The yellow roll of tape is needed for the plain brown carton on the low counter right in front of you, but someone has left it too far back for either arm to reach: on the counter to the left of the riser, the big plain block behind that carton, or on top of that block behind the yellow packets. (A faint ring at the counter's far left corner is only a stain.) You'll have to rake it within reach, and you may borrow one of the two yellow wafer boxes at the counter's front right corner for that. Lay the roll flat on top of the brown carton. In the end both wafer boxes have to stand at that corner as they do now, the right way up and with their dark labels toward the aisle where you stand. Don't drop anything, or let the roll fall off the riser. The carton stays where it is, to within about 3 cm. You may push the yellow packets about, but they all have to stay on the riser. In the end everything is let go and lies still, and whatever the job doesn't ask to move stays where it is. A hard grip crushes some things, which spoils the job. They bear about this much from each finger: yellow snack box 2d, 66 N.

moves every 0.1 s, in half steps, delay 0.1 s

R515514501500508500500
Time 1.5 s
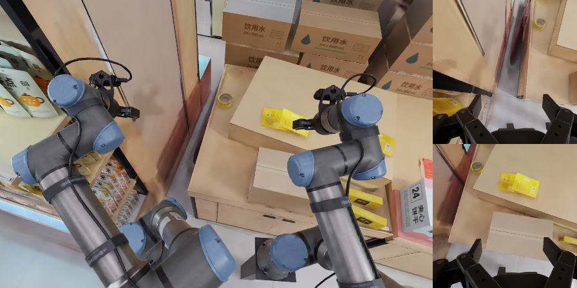C558 R584667377502588548600500497088 L420667387505588548600498493088

R529528502500516500500
R563558503500534500500
R582576501499546502500
R606598501499560502494
R613604503499564502494
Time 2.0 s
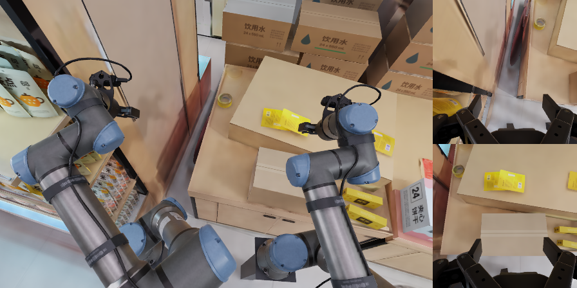C558 R598680377514588545595501470087 L420667387505588548600498493088

R620610503497566501492
R618610503497566501500
R616610500497566501495
R616610502499566502500
R616612502499562502495
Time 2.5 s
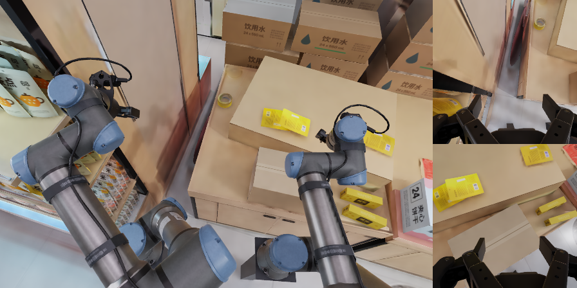C558 R622703378532589533572501430078 L420667387505588548600498493088

R614614501499560502500
R610618500497556501500
R608618499499556502500
R606622501500552500500
R604622500500550500500
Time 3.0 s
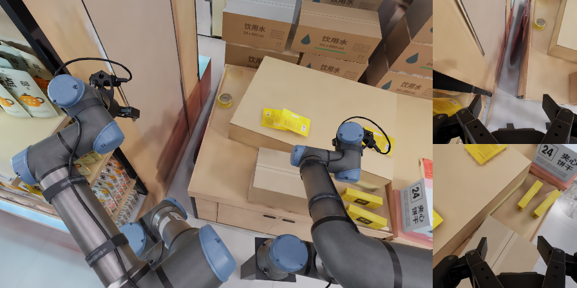C558 R649732378542590514529501404074 L420667387505588548600498493088

R601624503498544499500
R599624503499542502500
R594630503499538502495
R592630502499538502495
R588632503500534500494
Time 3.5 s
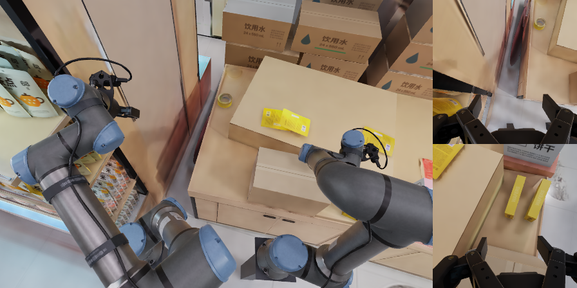C558 R669758378544590500499500400071 L420667387505588548600498493088

R589632501500530500500
R584636502500526500500
R582636503498524499500
R571628502500520500500
R565620501500516500500
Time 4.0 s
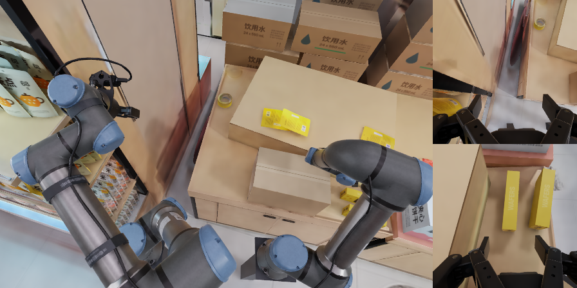C558 R689791379542590489476499403068 L420667387505588548600498493088

R549588500500512500500
R535566502500508500500
R517528500
R508514501
hold
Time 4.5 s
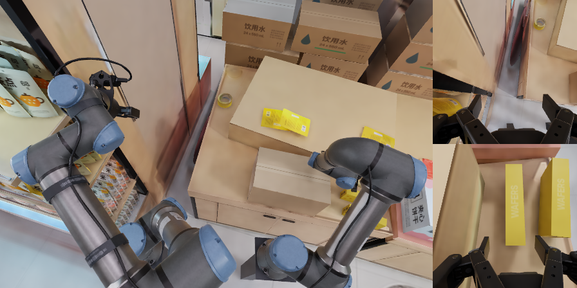C558 R696805379541590487470500404068 L420667387505588548600498493088

hold
R504518495
R506536489
R506562483
R506574483500502500500
R504574489
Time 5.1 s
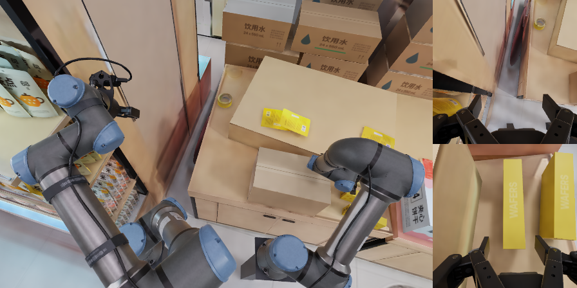C558 R697812377541590487470500404068 L420667387505588548600498493088

R502564494
R500552500
R500548500
R502528501500500500460
R500512500500500500460
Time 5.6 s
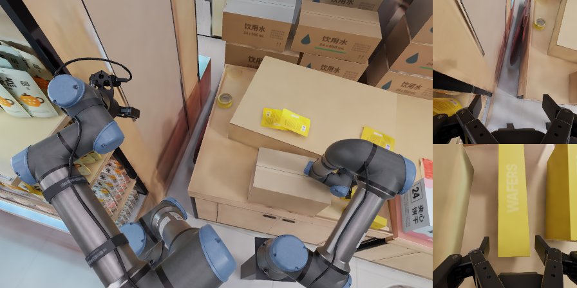C558 R697825376541590487470500405068 L420667387505588548600498493088

R500500500500500500460
R500498500500500500460
R500500500500500500460
R500500500500500500460
R500480500500500500460
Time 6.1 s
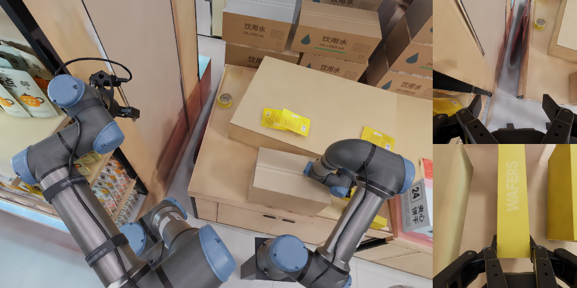C558 R697826376541590487470500405042 L420667387505588548600498493088

R500460500
R499414502
R499386504
R490356509
R481348517504498501490
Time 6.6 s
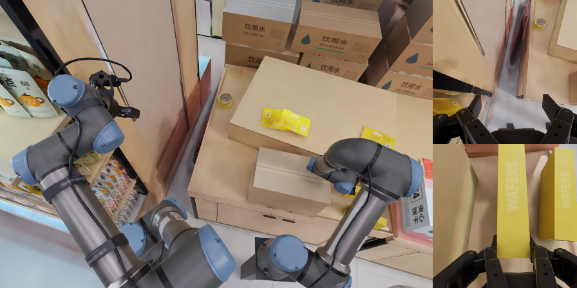C558 R697807376541590486470499405041 L420667387505588548600498493088

R464346530507496505490
R452350541509496505490
R432366557511494506490
R422374566513494506490
R405394577516492510490
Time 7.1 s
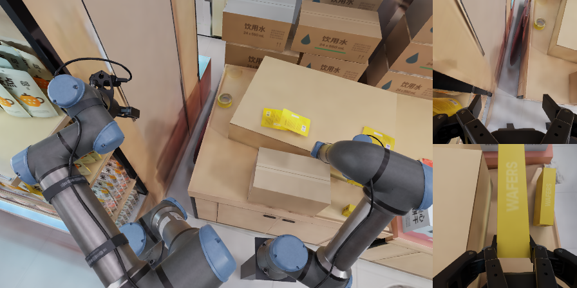C558 R687778384538592493473504404041 L420667387505588548600498493088

R400406582515492512490
R388424590517490512490
R385432593517490512490
R382438597519490511490
R382438595518490510490
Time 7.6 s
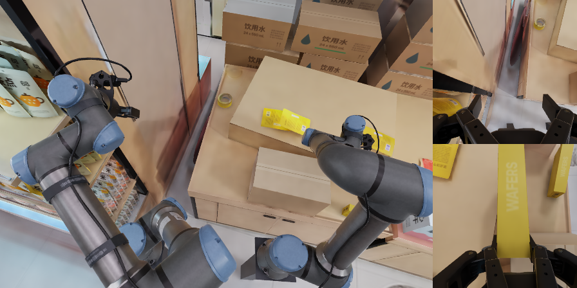C558 R663760403530595507479513403041 L420667387505588548600498493088

R382438595518490510490
R384438597518488510490
R382440597519488513490
R382438597519490513490
R382438597519490513490
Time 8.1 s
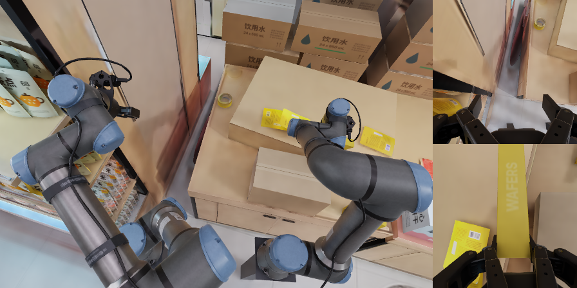C558 R636747425520596522486525404041 L420667387505588548600498493088

R382438597519490511490
R382442597519490511490
R382442597519490511490
R379448598517490512490
R377458599517490512490
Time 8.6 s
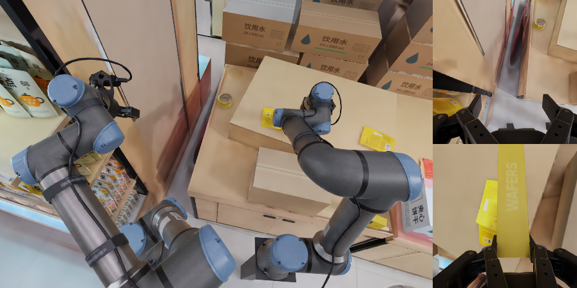C558 R609734447509593537490538408041 L420667387505588548600498493088

R376468601517490512490
R374474600518490510490
R374482600518490510490
R374488600517490512490
R373502602515490512490
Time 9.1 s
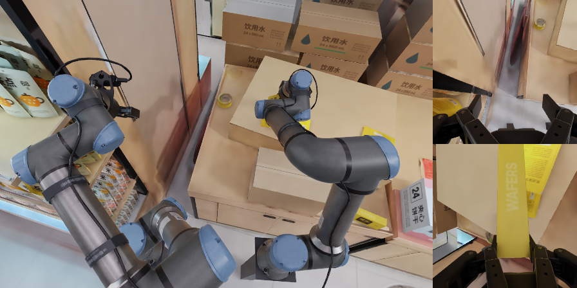C558 R581727469497587549493549413041 L420667387505588548600498493088

R373510602515490512490
R374522600514492509490
R377528599514492509490
R377540597514492509490
R380548596514492509490
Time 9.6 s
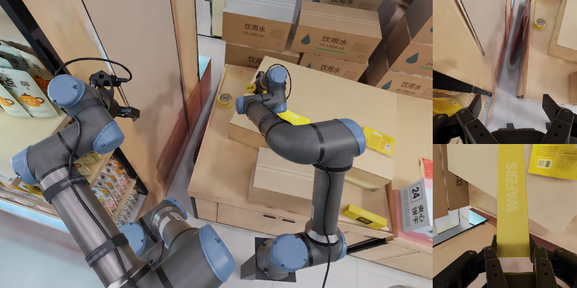C558 R550732494486580559495559419041 L420667387505588548600498493088

R383560593512494508490
R384566591510494508490
R389576587511494506490
R392582585509494505490
R395590582509496505490
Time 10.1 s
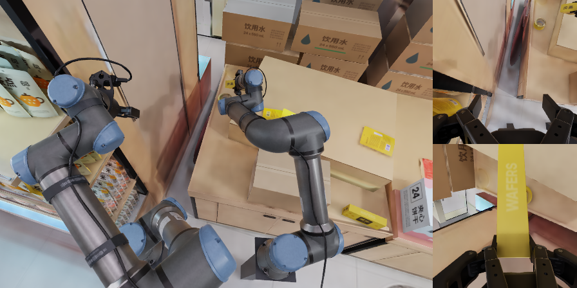C558 R527746512479574564496565424041 L420667387505588548600498493088

R398596581507496505490
R404604577507496505490
R407606573507496505490
R416602566505498504490
R421598562505498504490
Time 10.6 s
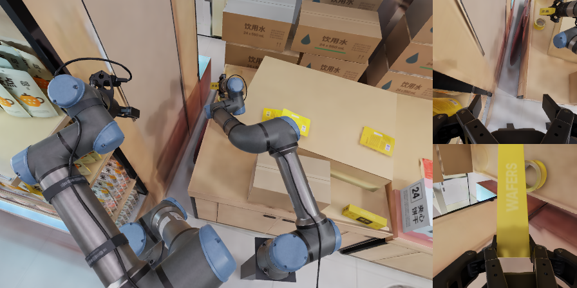C558 R504768530474569567496569428041 L420667387505588548600498493088

R442574545
R459552532
R481524512
R492510506
hold
